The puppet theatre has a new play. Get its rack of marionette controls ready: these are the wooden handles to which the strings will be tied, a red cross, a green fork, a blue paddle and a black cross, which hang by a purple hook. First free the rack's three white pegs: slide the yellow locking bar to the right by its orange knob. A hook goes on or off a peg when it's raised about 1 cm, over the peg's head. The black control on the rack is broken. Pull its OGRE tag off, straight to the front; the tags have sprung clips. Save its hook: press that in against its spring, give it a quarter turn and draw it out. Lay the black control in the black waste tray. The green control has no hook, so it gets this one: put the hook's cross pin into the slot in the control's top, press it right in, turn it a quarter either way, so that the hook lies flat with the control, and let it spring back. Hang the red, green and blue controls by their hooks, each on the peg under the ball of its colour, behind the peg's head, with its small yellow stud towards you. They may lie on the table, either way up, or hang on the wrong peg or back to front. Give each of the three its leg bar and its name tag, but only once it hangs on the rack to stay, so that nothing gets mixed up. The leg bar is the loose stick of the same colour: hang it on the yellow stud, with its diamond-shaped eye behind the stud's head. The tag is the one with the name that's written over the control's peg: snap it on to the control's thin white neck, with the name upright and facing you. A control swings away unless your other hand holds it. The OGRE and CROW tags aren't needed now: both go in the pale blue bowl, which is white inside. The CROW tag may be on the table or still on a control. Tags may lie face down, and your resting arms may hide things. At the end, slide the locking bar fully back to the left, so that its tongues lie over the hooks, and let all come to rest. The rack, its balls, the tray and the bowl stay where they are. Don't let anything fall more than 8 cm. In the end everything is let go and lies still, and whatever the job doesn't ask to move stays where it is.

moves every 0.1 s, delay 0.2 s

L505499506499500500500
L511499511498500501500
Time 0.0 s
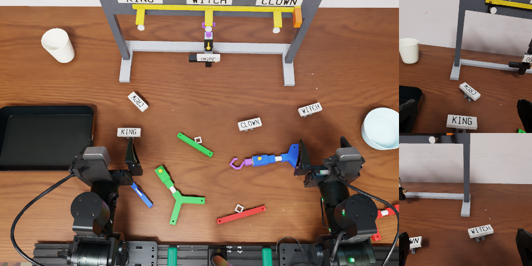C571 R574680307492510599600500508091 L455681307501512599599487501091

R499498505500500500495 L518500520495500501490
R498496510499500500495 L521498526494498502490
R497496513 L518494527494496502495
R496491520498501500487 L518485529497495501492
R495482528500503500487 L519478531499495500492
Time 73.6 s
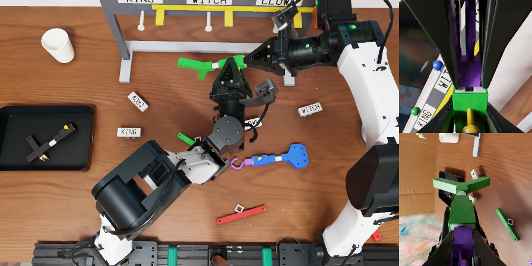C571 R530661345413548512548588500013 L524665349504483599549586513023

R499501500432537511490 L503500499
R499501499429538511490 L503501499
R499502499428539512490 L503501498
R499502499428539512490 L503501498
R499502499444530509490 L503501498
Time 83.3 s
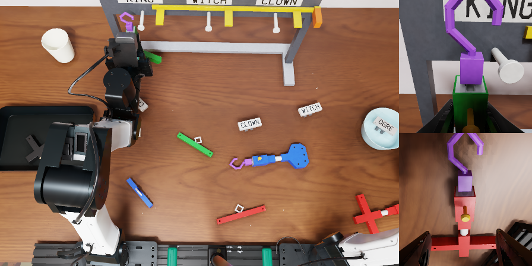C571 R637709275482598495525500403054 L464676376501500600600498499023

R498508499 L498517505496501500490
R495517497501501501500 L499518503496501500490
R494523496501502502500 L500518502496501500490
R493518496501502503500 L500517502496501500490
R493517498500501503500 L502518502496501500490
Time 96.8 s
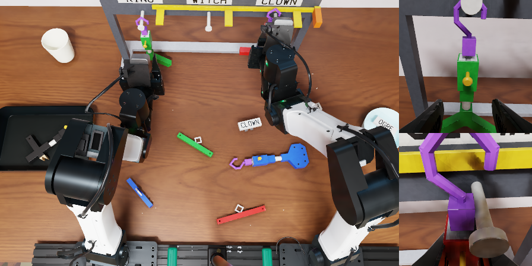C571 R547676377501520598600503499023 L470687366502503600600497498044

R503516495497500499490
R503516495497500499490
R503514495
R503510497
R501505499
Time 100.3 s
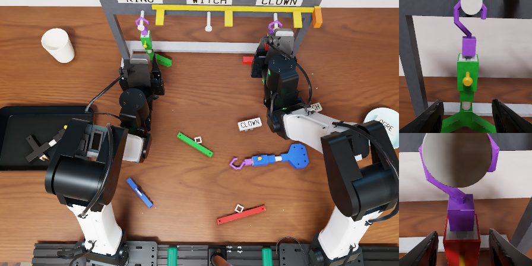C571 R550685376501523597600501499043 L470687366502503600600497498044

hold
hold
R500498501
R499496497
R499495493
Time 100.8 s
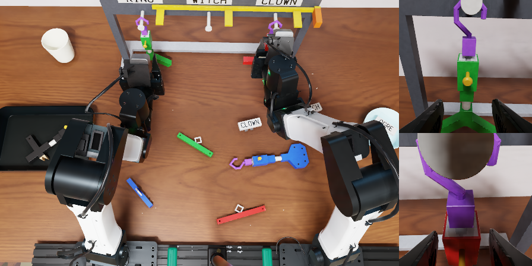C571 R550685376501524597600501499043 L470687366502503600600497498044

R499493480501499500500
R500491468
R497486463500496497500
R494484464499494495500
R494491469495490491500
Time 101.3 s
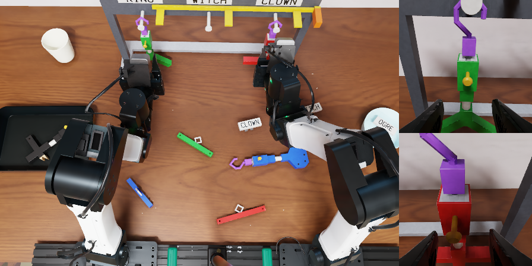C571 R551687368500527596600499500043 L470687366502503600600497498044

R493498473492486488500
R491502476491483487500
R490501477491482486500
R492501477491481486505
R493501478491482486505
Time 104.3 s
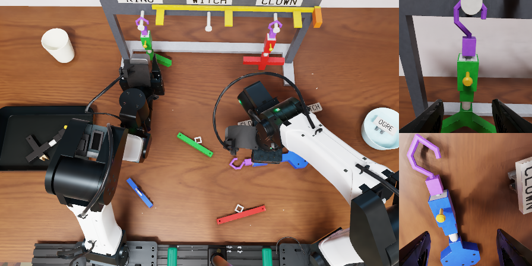C571 R545708309506600507503492600056 L470687366502503600600497498044

R496499501499493495500
R496499501499493495500
R496499499498493494500
R496499498498492494500
R495500499498492495500
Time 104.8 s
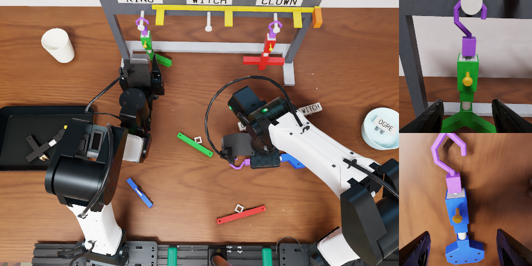C571 R545709305513599502493499600056 L470687366502503600600497498044

R496499502499494497500
R496498504501496498500
R496496505502497499500
R496496506
R496496506
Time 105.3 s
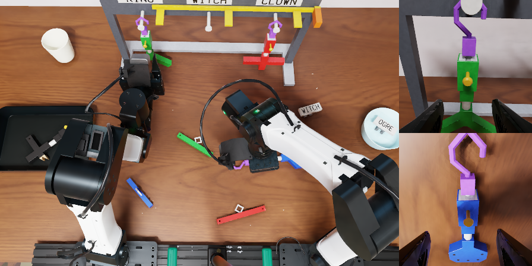C571 R545710304517598499488503599056 L470687366502503600600497498044

R496496506
R497497504
R499499502
hold
hold
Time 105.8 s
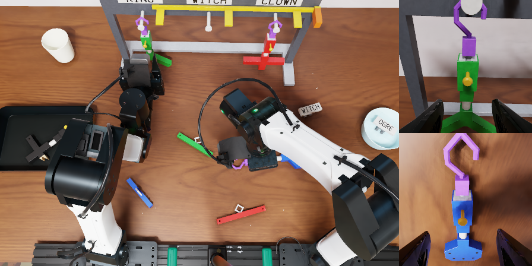C571 R544709305518598501487501599056 L470687366502503600600497498044

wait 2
R501504499
R502509498499501500500
R505518497
R508524495499502499500
R510524492498502498500
R511523491497502498500
R509520493498502498500
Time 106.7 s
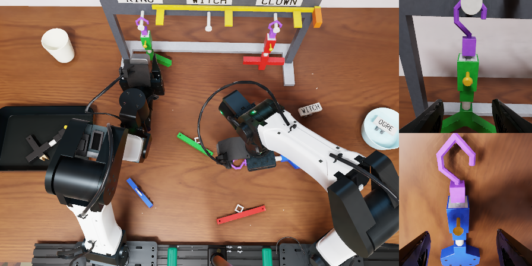C571 R544713305518598502486500599056 L470687366502503600600497498044

R509519494498502498500
R510517494
R509516495
R509516495
R509516496
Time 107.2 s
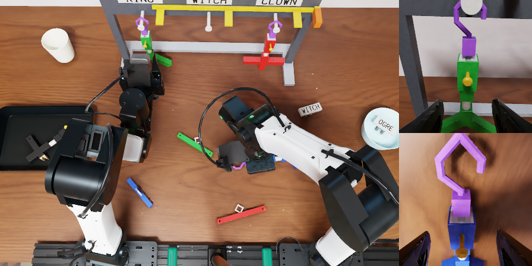C571 R544718305518598502486501599056 L470687366502503600600497498044

R510515496
R510512495
R509509494
R509508494
R508508494
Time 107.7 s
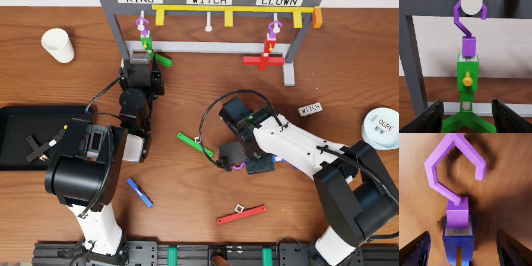C571 R545720306519598502487501599056 L470687366502503600600497498044

R508508494
R508508494
R507505496
R504503498
R502501499
hold
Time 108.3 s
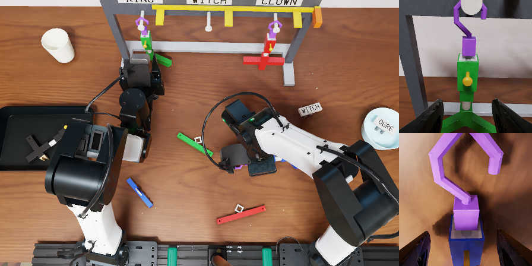C571 R547722304519598500488502599056 L470687366502503600600497498044

hold
hold
R500500500500500501460
R500500500500500501460
R499499500500500501473
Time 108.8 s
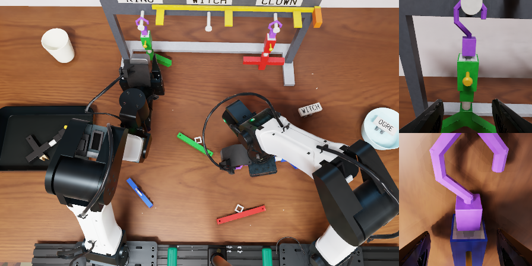C571 R547722304520598500488502599035 L470687366502503600600497498044

R499499499500500500485
R499499499500500500485
R499499500500500500485
hold
hold
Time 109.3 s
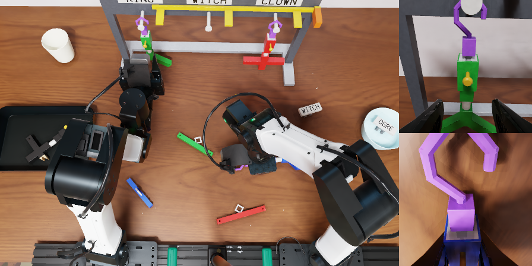C571 R547723304519598500488502599023 L470687366502503600600497498044

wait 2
R499495500
R499490500
R497476503502501501490
R495463507504502502490
R487452519512505505490
R481449527518508506490
R485461522515507505490
R485465522517509504490
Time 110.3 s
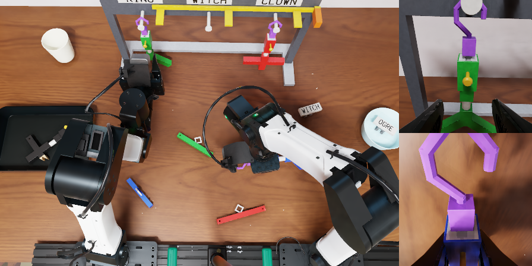C571 R546712305519598502491500600023 L470687366502503600600497498044

R484463524519512504490
R481458528523514506490 L499501498499502502500
R480455531525516508490 L498502496498504503500
R482457530525517509490 L497504491495509506500
R480458532525517510490 L494507485493513510500
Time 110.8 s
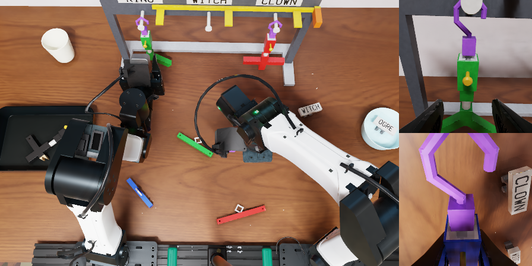C571 R541702311516597518503481598023 L471687366503504600600497497044

R481459531525517511490 L493509481491517512500
R481459531525518512490 L496510479490521514500
R481459530525518513490 L499510478490523514500
R481459529524518514490 L501509476491525514500
R482460528524517515490 L502510475492525514505
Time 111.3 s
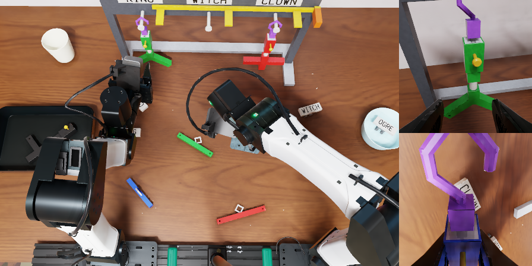C571 R533694321510591541524458588023 L465689360518520596598506481044

R483460528524517516490 L502509475492526514505
R483462527523517516490 L502508476493526514500
R484464526522517516490 L501502480495526514500
R485466525521517517490 L501494485498526514500
R485469525520517518490 L499491486500526514500
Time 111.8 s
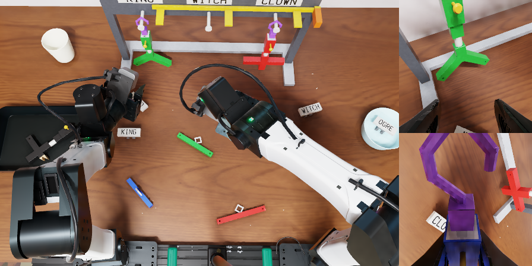C571 R526686331504579561547445569023 L463698349538545581588511453048

R486473524519516518490 L498492486500527514500
R486478522518516518490 L496493487501527514500
R487485521516515517490 L495493488502526514505
R488492519514515517490 L494495489501526513505
R490498518513515517490 L493500489500526513500
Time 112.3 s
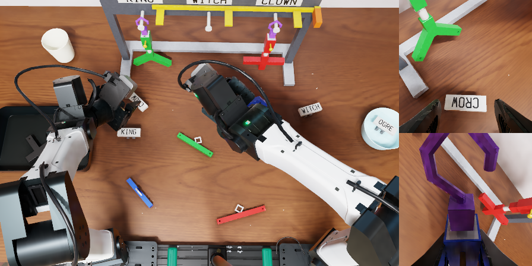C571 R518676341498562578571446545023 L460699341550562560570512429051

R490499517512515517490 L491504490499526513500
R490500517512514518490 L491508489498525513500
R490500517512513518490 L490509490498525513500
R490502516512513519490 L487510490497524514500
R490504515511513519490 L485512490496523514500
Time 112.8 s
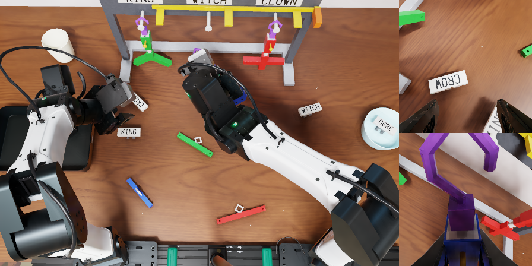C571 R512674349496546589588460524023 L459699332555575535544509411053

R490506515510512520490 L483514489496523514500
R490506515510512520490 L483515488495523514500
R491507515510511520490 L484515488494521514500
R491508514509510518490 L485514490495519512500
R494506511507508514490 L488513492496516510500
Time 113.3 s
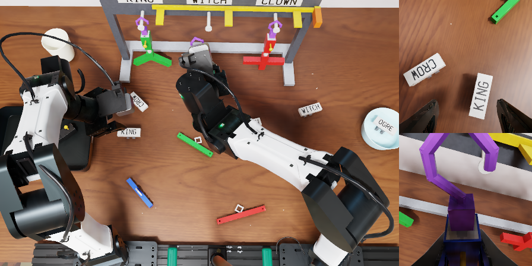C571 R507676356498531595598483508023 L454701326549586512518504402053

R496503510505506510490 L492512495497512506500
R496497510504504508490 L494510498497508504500
R497493511504504507490 L497508499497506502500
R496490513504504507490 L498508499497505502500
R495487514505503508490 L499507499497504501500
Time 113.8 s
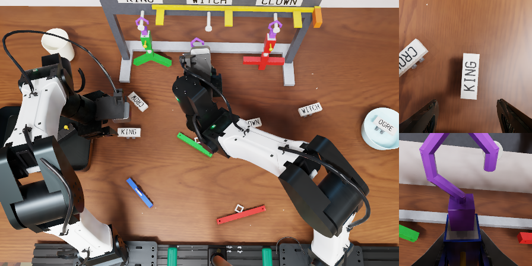C571 R505681359500528596600492503023 L451703323542591504505502400053

R496486515506503508490 L500508499497504501500
R498487514505503507490 L500507500497504500500
R499487512504503506490 L501507500498504500500
R499487509504503506490 L502507501498503499500
R498486508504502505490 L502507501498503499500
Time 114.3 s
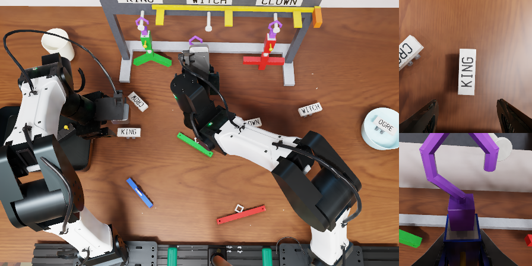C571 R504681362500526596600495501023 L450703323540592502503501400053

R498487507504502505490 L502505501
R498487507504502505490 L502502500
R500489506503502504490
R501494504502502502490
R501497502
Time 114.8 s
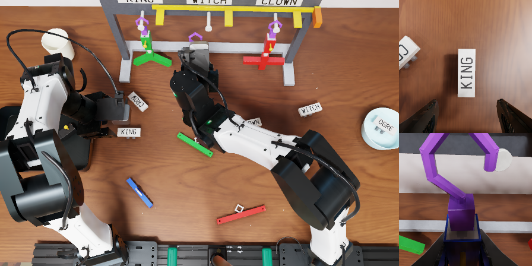C571 R503679363500524597600499501023 L450705323541591499501499400053

hold
hold
hold
hold
hold
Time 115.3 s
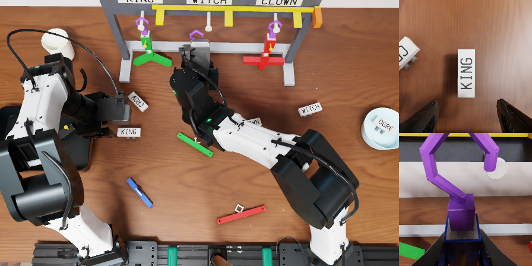C571 R504678364501523597600499499023 L450705323541591499500499400053

hold
R499501503
R499502507
R499502515500500501490
R499503522
R500503526
R499503526
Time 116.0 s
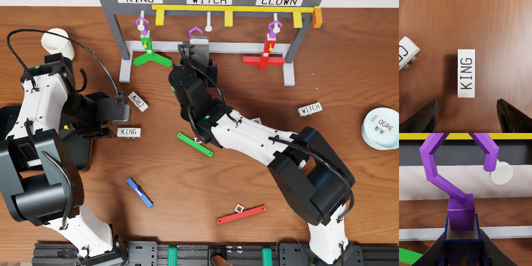C571 R503678368503522598600501497023 L450705323541591499500499400053

R498504520498497499490
R497504515498497499490
R496505507498496499490 L502504500
R496505503498496498490 L504508499
R496505500497497498490 L508517498
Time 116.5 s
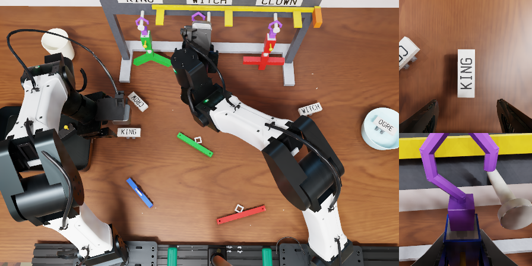C571 R504677376503521598600503496023 L451705323541591499500499400053

R497505500497497498490 L511524495499500498500
R497505500498497498490 L510522490496499498500
R498505500498497498490 L510521490496499498500
R501505500498498498490 L509519492497498498500
R503505500 L510520492497498498500
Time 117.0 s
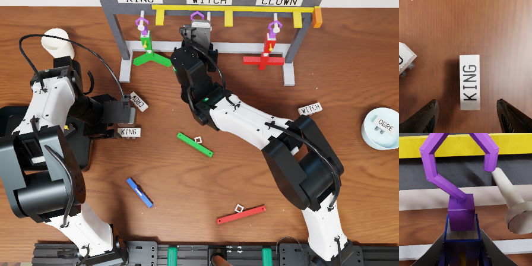C571 R503678377502522598600503498023 L453710324540592500498501400053

R506504499 L509518492496498498500
R507505499 L508516493496498498500
R509505498 L507514493497498498500
R508506497 L506512492497498498500
R509506495 L506510492497498498500
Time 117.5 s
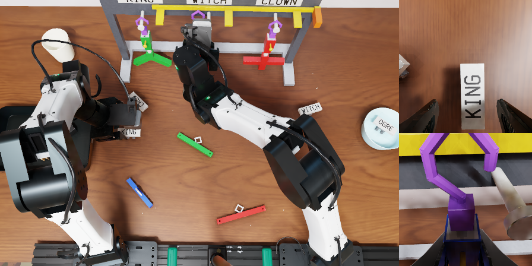C571 R504678378501523597600502498023 L455715324540591500498501400053

R510505494 L505509493497498498500
R511504494 L505509493497498498500
R509500495 L504508492497498498500
R507497495 L504507492497498498500
R507497494 L503506492497498498500
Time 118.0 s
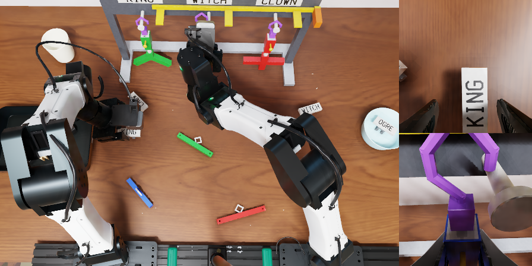C571 R506681378501524597600501499023 L456717325541591500498501400053

R507497494 L503506492497499498500
R507497494 L503506492497499498500
R507497495 L503505494
R506497497 L502503497
R504497499
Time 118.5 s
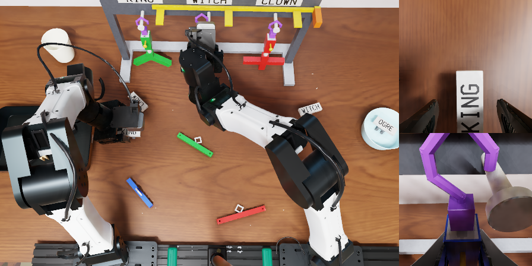C571 R507681377500524597600501500023 L457718323542591498499498400053

R502497500
R501497500
R500497499
R500497499
R500497500
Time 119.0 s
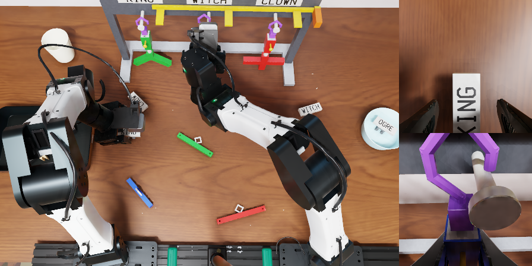C571 R508681377501524597600500499023 L457718323543590498499498400053

R499497500
R499497500
R499497500
R499497500
R499498500
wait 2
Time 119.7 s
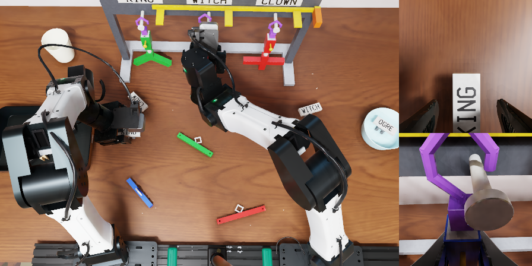C571 R508680376501524597600500499023 L457718323543590498499498400053

hold
R500500500 L500500500500500501460
R502501500501499501490 L500500500500500501460
R504504500 L499500499500500500476
R507508500 L499500499500500500487
R506512500 L499500499500500501487
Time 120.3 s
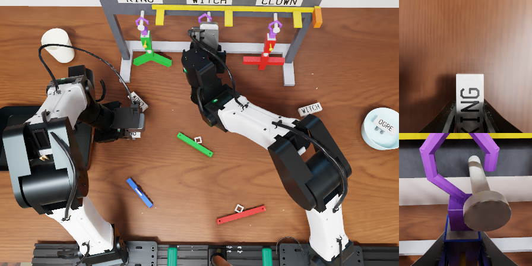C571 R509680376501523597600502498023 L457718323543590498499498400021

R503515500 L499500499500500501487
R500513500 L499495499
R498514500 L499490499
R498514501498498499490 L499477502503500500490
R498514501498498499490 L500464505505500501490
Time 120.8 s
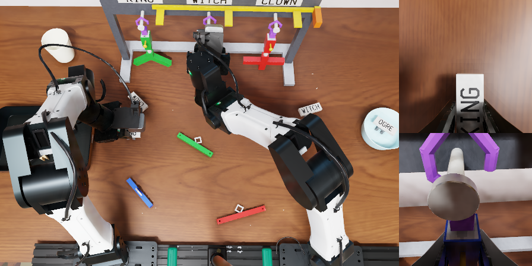C571 R511681376502521598600503498023 L457718323543590498499498400021

R498514501498498499490 L501457515514500501490
R498514501498498499490 L502453525523499501490
R498514501498498499490 L506458528527499500490
R498514501498498499490 L510466523527500499490
R498514500498498498521 L513475516524500497490
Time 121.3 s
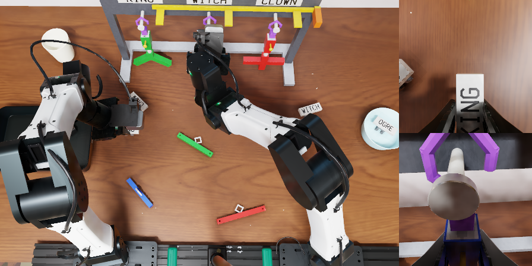C571 R511681376501521598600503498023 L457707326541591511499513401021

R499513500498499498521 L513478514523500497490
R499512501498499498515 L513479514523500497490
R500512500498500498500 L513479514523500497490
R500510496 L513482513523500496490
R500506491 L512484513523500496490
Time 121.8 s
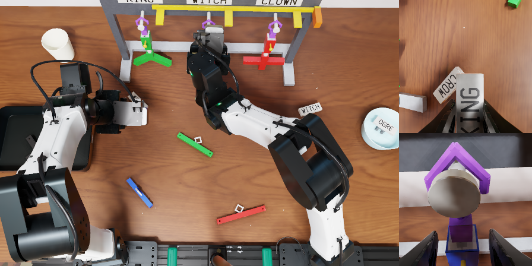C571 R510682376500521598600503499043 L461702334540581542498547412021

R497499479499499499500 L512488512523500497490
R494491468 L512489512522500497490
R483478462499496501500 L512492510520500497490
R473463462500495503500 L510494509518500497490
R475460469500495504500 L508495507514500497490
